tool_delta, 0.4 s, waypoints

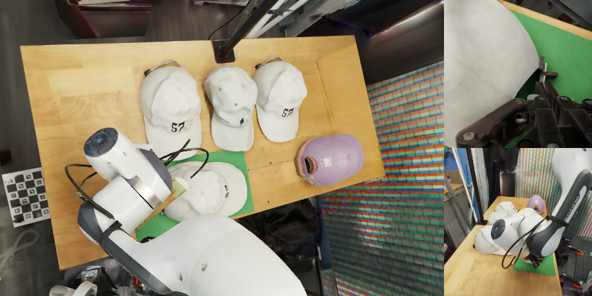R 148 859 -47, 44 81 -38, -77 13 -62, 3. Camera 886, 37 92 13, 93 -38 0

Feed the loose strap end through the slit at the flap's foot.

R501500500500500500513
